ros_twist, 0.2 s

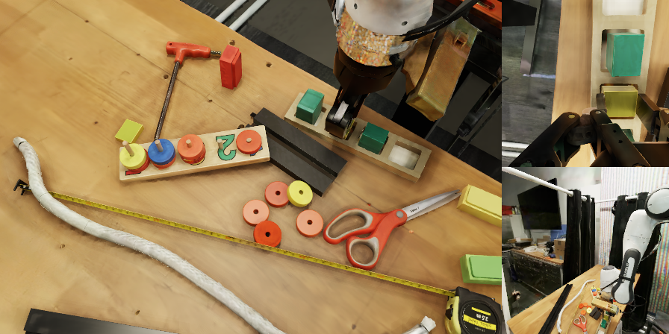R 432 21 29, 0 0 -100, 95 31 0, 31. Camera 766 185 555, -31 -34 -89, -74 68 0

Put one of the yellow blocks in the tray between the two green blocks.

twist: {linear: {x: 0.002, y: 0.001, z: -0.001}, angular: {x: 0.00, y: 0.00, z: 0.00}}
gripper: {position: 0.005}
